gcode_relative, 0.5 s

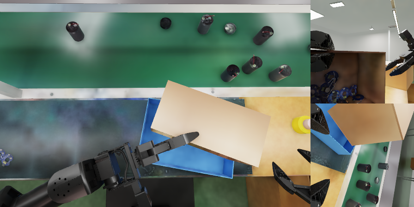R 271 -443 233, 75 31 -59, 40 -91 3, 92. L 334 -126 341, 33 -94 1, 2 -1 -100, 4. Camera 311 -6 865, 21 -2 -98, -1 -100 2

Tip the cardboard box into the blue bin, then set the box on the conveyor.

T2 G91 G1 X-22.5 Y5.4 Z-17.3 A-5.3 B-14.4 C0.5 S0.0
